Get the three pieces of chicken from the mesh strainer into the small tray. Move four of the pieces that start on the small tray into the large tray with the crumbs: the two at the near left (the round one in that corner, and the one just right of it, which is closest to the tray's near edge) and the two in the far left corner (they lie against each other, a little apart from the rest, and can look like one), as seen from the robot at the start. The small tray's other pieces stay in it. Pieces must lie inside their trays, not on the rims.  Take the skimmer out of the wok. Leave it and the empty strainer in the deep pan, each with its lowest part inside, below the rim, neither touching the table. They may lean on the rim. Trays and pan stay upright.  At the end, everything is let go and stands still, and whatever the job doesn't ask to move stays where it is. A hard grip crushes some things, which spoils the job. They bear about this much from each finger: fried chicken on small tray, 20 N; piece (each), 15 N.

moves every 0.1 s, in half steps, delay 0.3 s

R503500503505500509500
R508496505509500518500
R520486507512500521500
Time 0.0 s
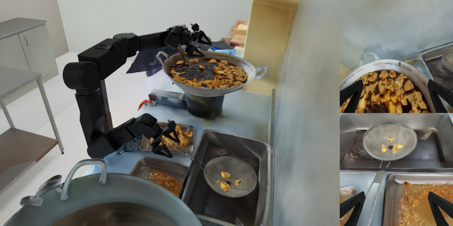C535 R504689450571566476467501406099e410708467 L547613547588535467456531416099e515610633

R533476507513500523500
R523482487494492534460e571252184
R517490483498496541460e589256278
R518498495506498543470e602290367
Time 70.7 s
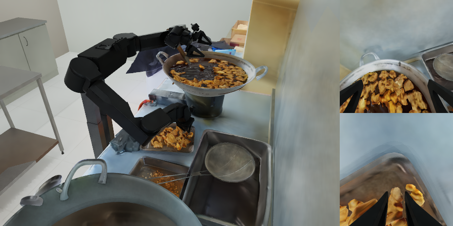C535 R524726528524596514577490437025e474661456 L547613547588535467456531416099e515610633

hold
R497508499501500497500
R497512499
R495514498
R498512494502500499500
R502512493
R500510489
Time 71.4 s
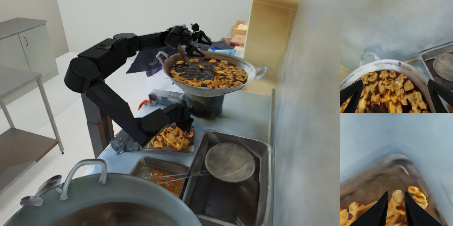C535 R523728529524596515578490438025e474662456 L547613547588535467456531416099e515610633

R500510489
R500506489
R500504489
R501502491
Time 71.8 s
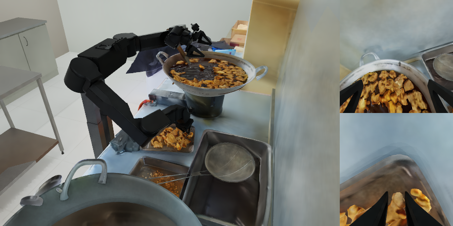C535 R523729530525595516578490438025e473662456 L547613547588535467456531416099e515610633

R501502491
R501502491
R502502493
R502502493
R500502494
R502500493
R500500494
R500500494
R500502494
R500500496
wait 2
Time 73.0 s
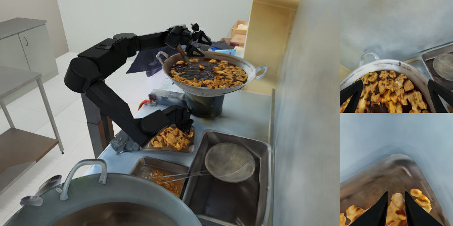C535 R523730529525595516578490438026e473663456 L547613547588535467456531416099e515610633

R499500496
R496500495
R497500497
hold
R497500503499498498488
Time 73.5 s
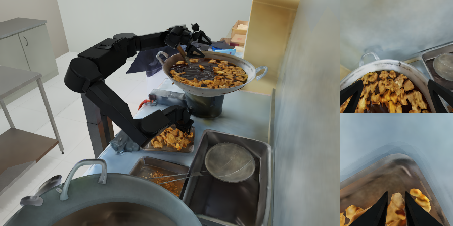C535 R523730529526595516577490437026e473663456 L547613547588535467456531416099e515610633

R497500503499498498488
R497500503500498500492
R498500505
R498500505
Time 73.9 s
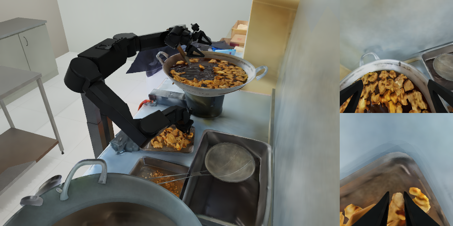C535 R523730528526595516577489437017e473662455 L547613547588535467456531416099e515610633

R498500505
R498500505502498499507
R498500505
hold
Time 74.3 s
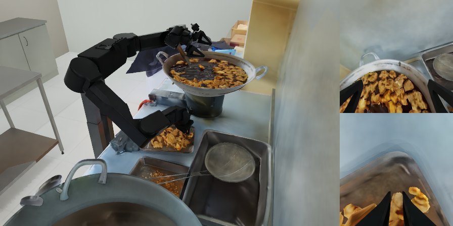C535 R523730528526595516577489437017e473662455 L547613547588535467456531416099e515610633

hold
hold
hold
R498500501
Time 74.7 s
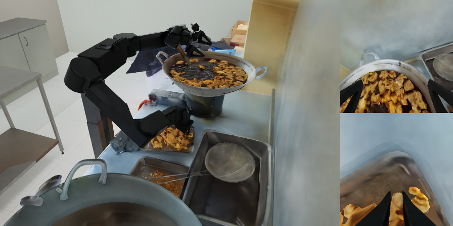C535 R523730528526595515577489437017e473662455 L547613547588535467456531416099e515610633

R501498502
R502484506
R505468507
R508448510
R515430511
R520440507502500493500
R530450501501500491500
R533458496501500491500
R533460496501502491500
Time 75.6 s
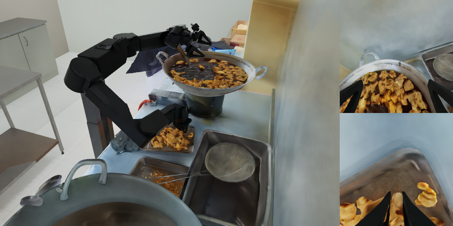C535 R519727530522596516578492438017e473662455 L547613547588535467456531416099e515610633

R534460494501502491500
R532460494501500491500
R525468497500500494500
R511484500
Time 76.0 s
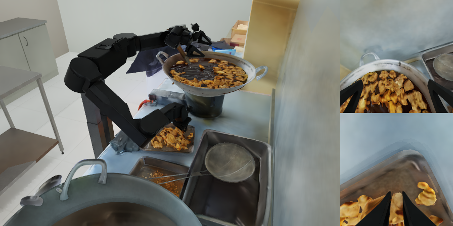C535 R520726530523596515578491438017e473662455 L547613547588535467456531416099e515610633

R501496502
hold
hold
hold
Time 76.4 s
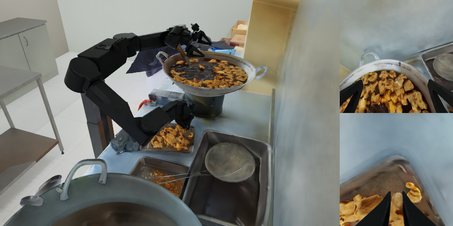C535 R523722529526595515577489438017e473659452 L547613547588535467456531416099e515610633

hold
R493480475503506501500
R483464449508510503500
R480462424509516501500
R481470417507522497500
R472474431510520498500
R475486467509510501500
R472500461508514499500
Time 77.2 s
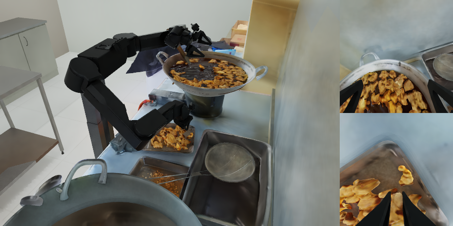C535 R520714515527595517569493428017e467657443 L547613547588535467456531416099e515610633

R468506450510522498500
R460508440511524500500
R452524435510526503500
R451526444511526500500
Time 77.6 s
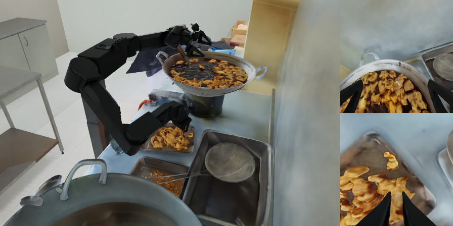C535 R519708505534592518559494420017e459656433 L547613547588535467456531416099e515610633

R455524455511520500500
R456526446506520500500
R458524441506524498500
R454524436504524500500e421530472
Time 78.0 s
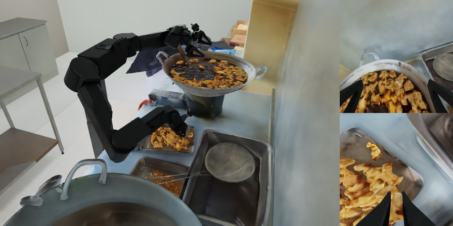C535 R515708494539590518546497411017e449657425 L547613547588535467456531416099e515610633

R456526433503524501500e424526475
R457526437503524501500
R457526431498522501500
R465526453499514503500
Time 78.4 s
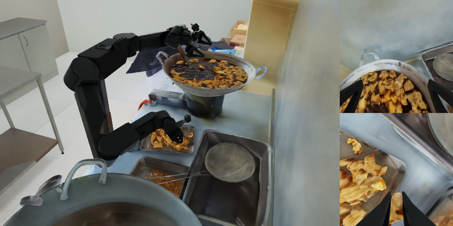C535 R511707480546588512529498404017e436658419 L547613547588535467456531416099e515610633

R466528455498512505500
R467526446495514504500
R462528427493518505500
R464530445496514506500
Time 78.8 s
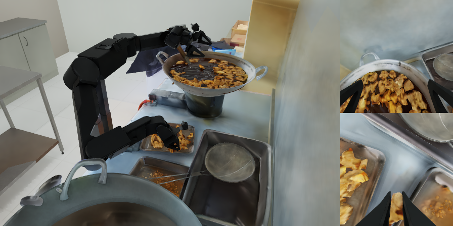C535 R508707469549587505519495402017e428657415 L547613547588535467456531416099e515610633

R467538453497512508500e460514496
R469548446495512508500e461516498
R465556425491518510500
R468550437491516510500
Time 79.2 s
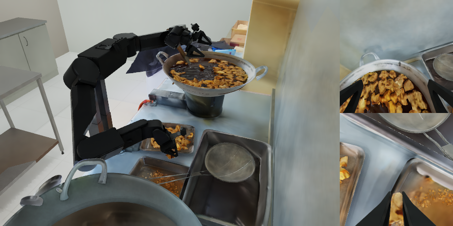C535 R506707459551586498511491401017e423655412 L547613547588535467456531416099e515610633

R472564453493510509500
R473582463495508510500
R467592459495510515500
R469590469496508512500
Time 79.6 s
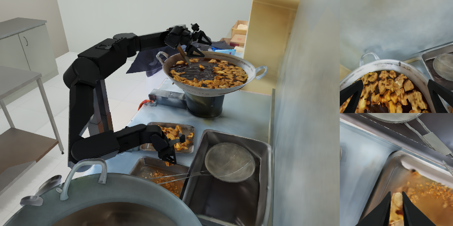C535 R505711449550586490504486401017e419656412 L547613547588535467456531416099e515610633

R473586485496504512500
R471574496499502513500
R475554507502500510514
R478538510502500506511
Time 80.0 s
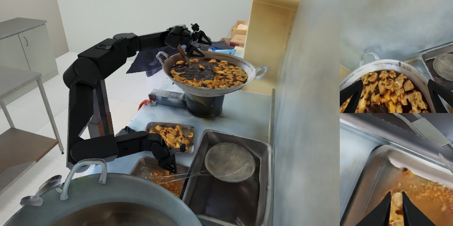C535 R504720442547587485500483401017e418657412 L547613547588535467456531416099e515610633

R478536508500500506507
R474538510501500508500
R476536509501500508500
R481530507503500507500
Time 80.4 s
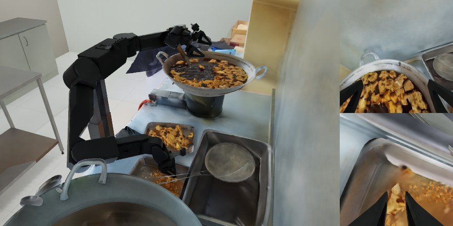C535 R504722442547587485500483402027e418658413 L547613547588535467456531416099e515610633

R493498503
R496472500
R500448500
R506428500
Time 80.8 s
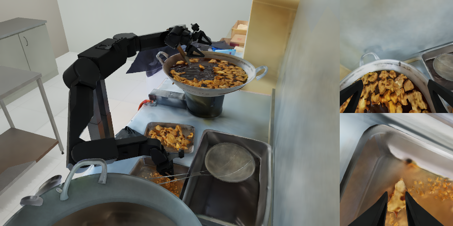C535 R501726443543589485501483401027e417659413 L547613547588535467456531416099e515610633

R509438490497500493500e490482491
R520450486496500491500e493488494
R517466489497500493500
R509482495
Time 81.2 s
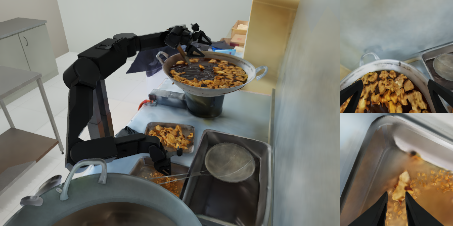C535 R498722445540591486502484401027e417659412 L547613547588535467456531416099e515610633

R507484495
R507482495
R507484495
R506486493
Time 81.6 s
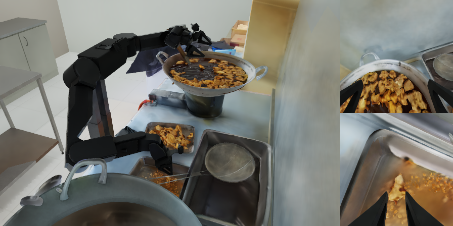C535 R500719444542590485500484401027e416658412 L547613547588535467456531416099e515610633

R505488492
R506488493
R505492496
R504496499
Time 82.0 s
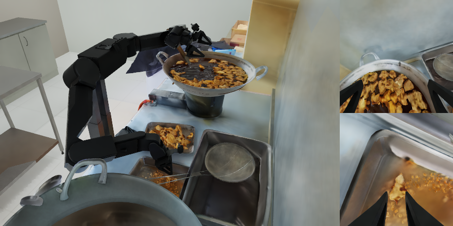C535 R500718443542589485501483401027e416658412 L547613547588535467456531416099e515610633

hold
hold
hold
hold
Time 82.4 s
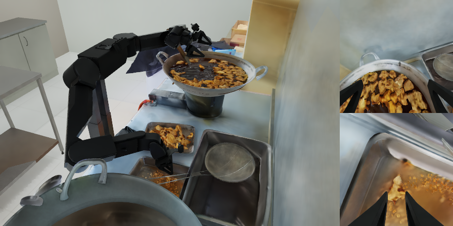C535 R500718443543589485501483401027e417657412 L547613547588535467456531416099e515610633

R505482518
R512464536
R525464565506494498500
R531478589510490498500
R525492589509490501500
R524494585507492502500
R525492583505492502500
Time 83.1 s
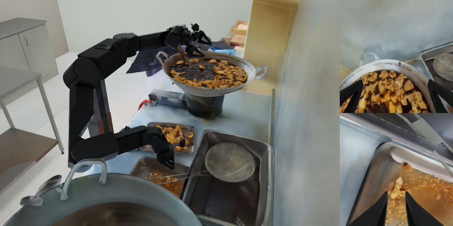C535 R503711452542590487501485401027e422658414 L547613547588535467456531416099e515610633

R528494590507490502500
R528496590507490502515
R526498586507492502515
R527498582507492502510
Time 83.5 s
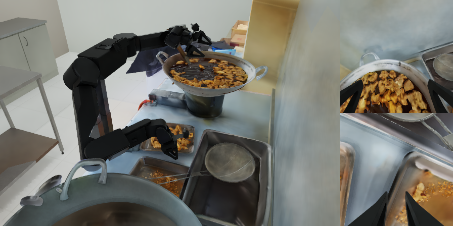C535 R507710464541591490505487401027e431662418 L547613547588535467456531416099e515610633

R527500582505494502500
R527502577505494502500e569498540
R528506579506494504500e569494542
R528504575504492505500
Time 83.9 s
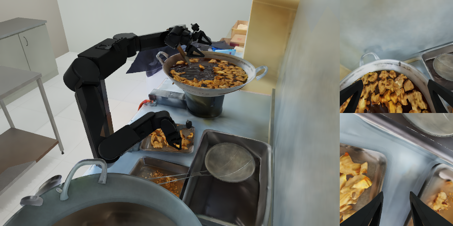C535 R511708479541591496510491401041e442664425 L547613547588535467456531416099e515610633

R528506579504494505500
R525510576504494505500
R525512578506494504500
R526514576506496504500e556492552
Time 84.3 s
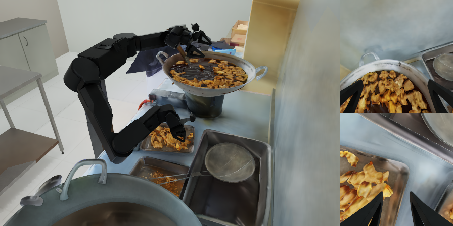C535 R516708495538592502515496401041e454665434 L547613547588535467456531416099e515610633

R526516576504496505500e558486553
R527520565499494503500
R520530552503496501500
R510540539
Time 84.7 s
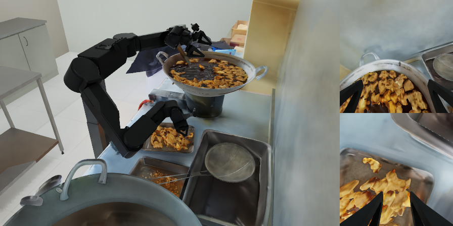C535 R521710508536593506518499402041e462665442 L547613547588535467456531416099e515610633

R500544534503500507500
R495536532503500507500e512508525
R489540528503500507500e508510521
R489540517
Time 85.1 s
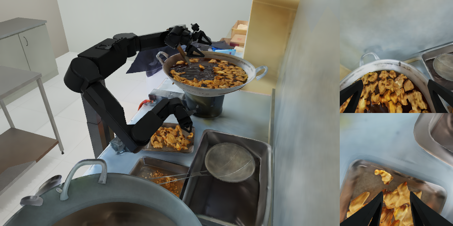C535 R526711513538592506519499402041e467665448 L547613547588535467456531416099e515610633

R493534515
R490534519
R489534521
R485538523502498506500
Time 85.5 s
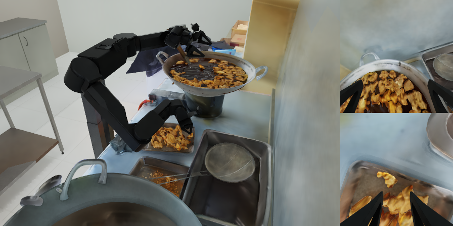C535 R526715515537593506519499402041e468665450 L547613547588535467456531416099e515610633

R483542523503498507500
R479540523504500509500
R475538520504500509500
R474536521504500509500
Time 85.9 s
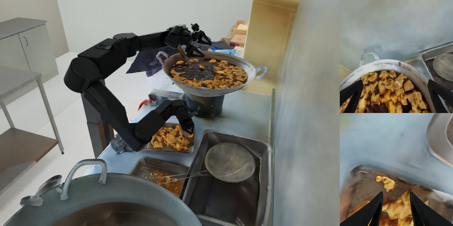C535 R528716515539592506520498402041e468665451 L547613547588535467456531416099e515610633

R475536520504500509500
R474534521503500507500
R474534521504500509500
R479526519502498506500
R494512507
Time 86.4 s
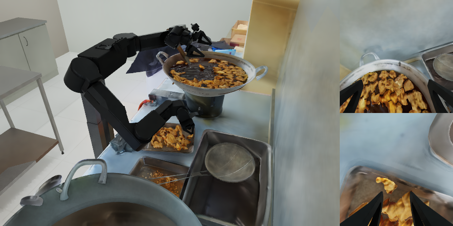C535 R526718516537593506519499402041e468666452 L547613547588535467456531416099e515610633

R498504501
hold
R496502501
hold
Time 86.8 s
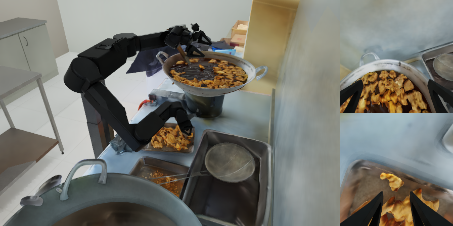C535 R525720518535593507520500402041e468668453 L547613547588535467456531416099e515610633

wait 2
R501510504500506500500
R503520507500512500500
R504528509501512502500
R502526506501508502500
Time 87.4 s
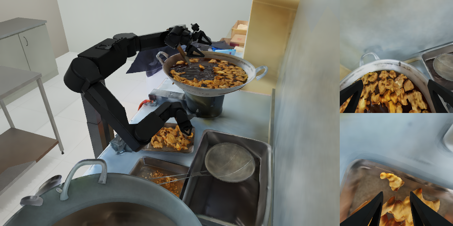C535 R525721518535593507518500402041e467669454 L547613547588535467456531416099e515610633

R506520498500506500500
R507518495499506498500
R506512498
R504512499
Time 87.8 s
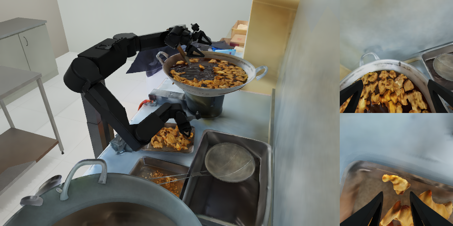C535 R525727520535594505513501401041e467672457 L547613547588535467456531416099e515610633

R506512498
R503514497
R503510497
R504502499
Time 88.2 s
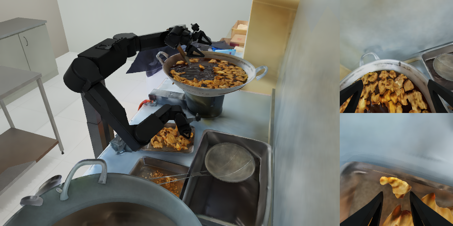C535 R525729520535593505511501401041e467674458 L547613547588535467456531416099e515610633

R503502497
R503502497
R503502497
R503502497
R503500497
R503502497
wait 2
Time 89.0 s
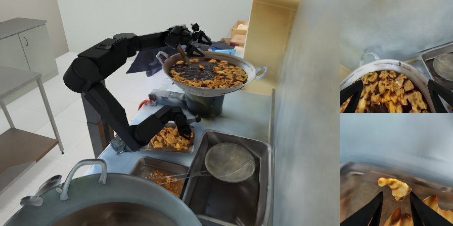C535 R525730520535593505511501401041e466674458 L547613547588535467456531416099e515610633

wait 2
R503502497
R506502498
R503502497
hold
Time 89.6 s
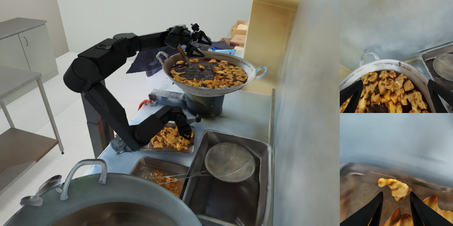C535 R525730520535593505511501401041e466674458 L547613547588535467456531416099e515610633

hold
hold
hold
R501498497
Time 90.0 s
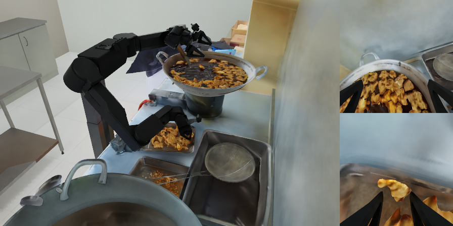C535 R526730520536593505511501401041e466674458 L547613547588535467456531416099e515610633

hold
R501498497
R501498497498502501475
R502498499498502501475
R501496502500498500484
R501494504499496498495
R501492504499498498495
R501492504500498500495
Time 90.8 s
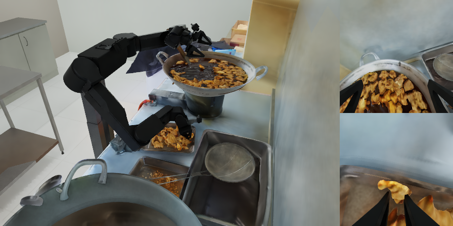C535 R526730519535593504509501400022e466674458 L547613547588535467456531416099e515610633

R501494504500498500505
R501492504
R501492504
R501492504
R501492504
R501492504
R501494504
R501496502
hold
R501498502500498500507
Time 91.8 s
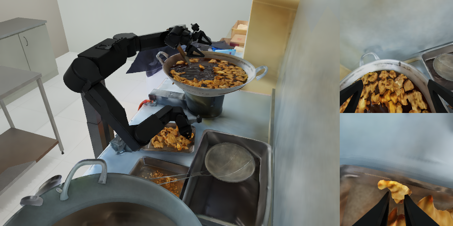C535 R526730519535593504509500400021e466674458 L547613547588535467456531416099e515610633

R500496500
R500482500
R500468500
R508450499
R518432497502500493500
R523442493501502491500
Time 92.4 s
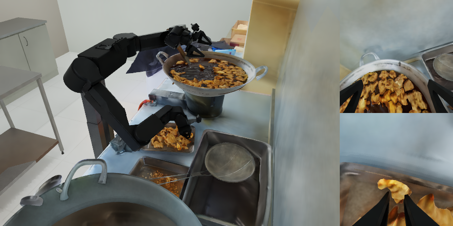C535 R524730520532595504510500401021e467673458 L547613547588535467456531416099e515610633

R521464492501500491500
R515482490
R515484490
R514484491
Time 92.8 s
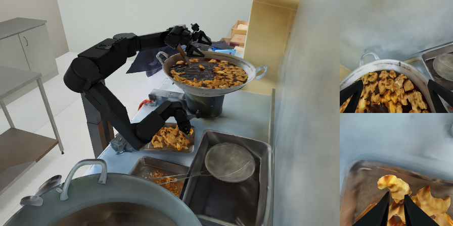C535 R524723521533594504511501401021e469671457 L547613547588535467456531416099e515610633

R513484489
R513484489
R511490489
R507494495
R504496500
hold
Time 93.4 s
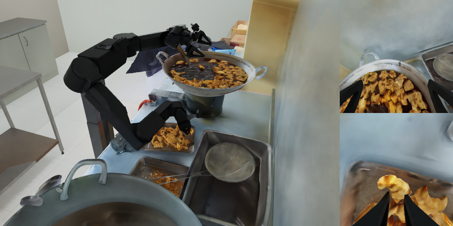C535 R525722520534594504511500401021e469670457 L547613547588535467456531416099e515610633

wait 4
R493482475501502497500
R484464453503504497500
R478458431502504493500
R476462430501504491500
R470468443502502493500
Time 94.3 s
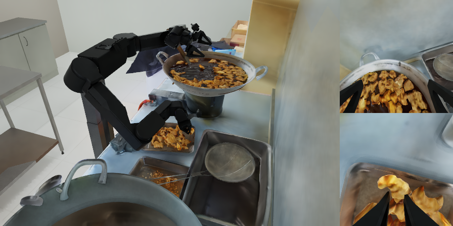C535 R524719516536593505510501400021e467669453 L547613547588535467456531416099e515610633

R466474444502502493500
R467480440501502491500
R463486435499502492500
R458496435499504492500
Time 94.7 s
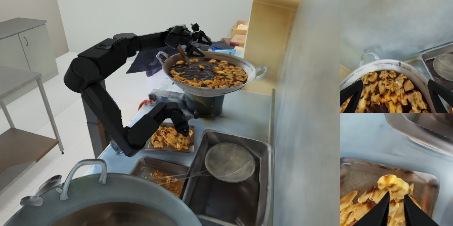C535 R520712502541591503507501400021e460665440 L547613547588535467456531416099e515610633

R454504440499502492500
R450510442498502494500
R440526444497502499500
R436534445497502499500
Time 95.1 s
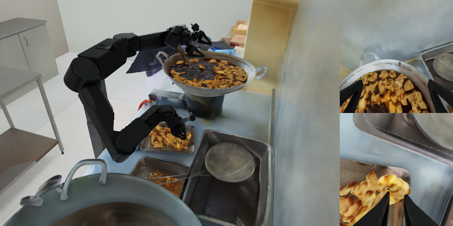C535 R518706487551586499503497400021e450662429 L547613547588535467456531416099e515610633

R438532444499504498500
R438532442498504501500
R438532442499504503500
R439532442500506504500e417508474
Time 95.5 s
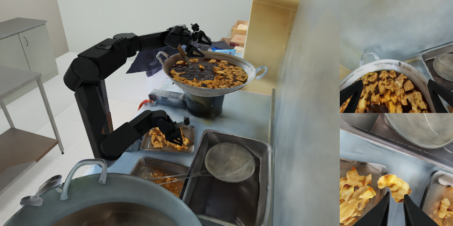C535 R512705474558581495501493400021e438660420 L547613547588535467456531416099e515610633

R438532442498508507500e419506477
R438536442499508509500
R440532444498506507500
R441534439498510511500
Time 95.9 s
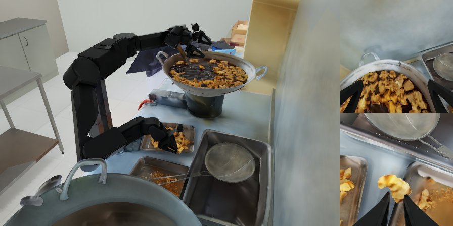C535 R505706461560579490496490401020e424658414 L547613547588535467456531416099e515610633

R438540442497512516500
R441540445499510513500
R440548444499512515500
R438560438497514516500
